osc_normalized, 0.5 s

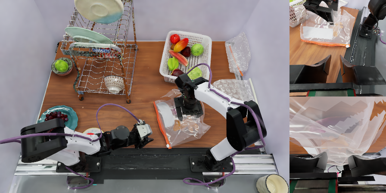R 206 -208 69, 4 -7 -100, 12 -99 8, 64. L 116 -20 72, 35 -88 -33, -93 -37 0, 30. Camera -171 13 954, 49 -1 -87, 0 -100 1

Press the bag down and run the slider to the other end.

[0.002, 0.005, -0.096, 0.002, -0.006, 0.000, -0.48, 0.000, 0.000, 0.000, 0.000, 0.000, 0.000, 0.31]
